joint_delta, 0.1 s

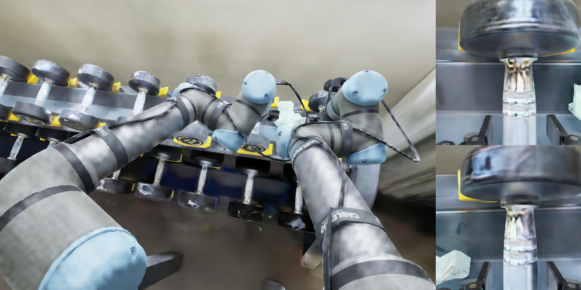R joints -77 -117 -102 -40 89 12, 663 -300 58, 21 0 -98, 1 -100 0, 56. L joints -113 -128 -84 -46 97 -25, 654 -78 55, 26 2 -97, 5 -100 -1, 57. Camera 269 -122 786, 33 20 -92, 23 -96 -13

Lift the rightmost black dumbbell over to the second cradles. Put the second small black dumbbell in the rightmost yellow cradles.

R500495497505500500499 L501495500504499501499
